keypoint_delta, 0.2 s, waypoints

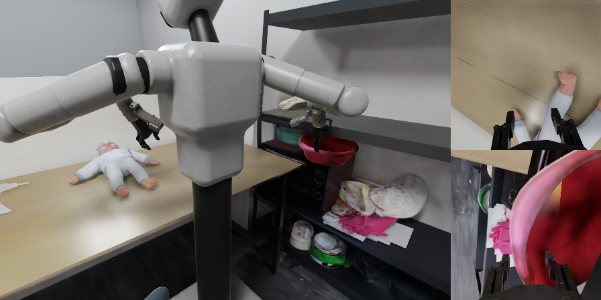R 469 389 1146, 26 91 34, 52 -42 74, 50. L -306 310 964, 27 87 42, -47 50 -73, 53. Camera 535, 0 33 94, 100 0 0

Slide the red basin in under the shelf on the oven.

R464499459534478545512479507 L500500500498503496502498503
